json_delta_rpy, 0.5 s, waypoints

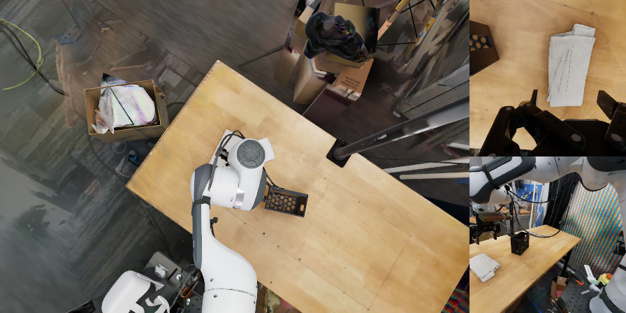R 629 268 152, -2 11 -99, -23 97 11, 87. Camera 526 204 1304, 10 7 -99, 60 -80 0

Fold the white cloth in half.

{"arm": {"position": {"x": 2.4, "y": -14.4, "z": 25.5}, "rotation": {"roll": -6.1, "pitch": -0.9, "yaw": -1.9}}}
